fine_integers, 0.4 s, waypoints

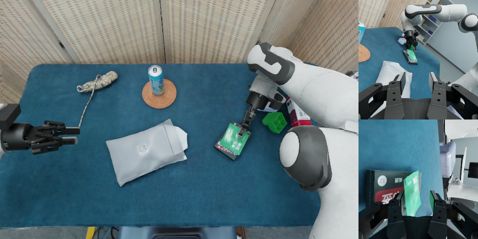R 496 -232 64, -78 39 -50, -44 22 87, 42. L 395 316 264, 14 -96 -26, -78 -27 56, 40. Camera 199 -2 858, 39 1 -92, 3 -100 0
49602,-23228,6426,12262,-19909,-11553,4172,39454,31556,26356,17500,-7453,7640,3972

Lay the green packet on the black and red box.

52147,-24649,6926,12254,-19855,-11535,4249,39472,31483,26250,17463,-7531,7678,3986
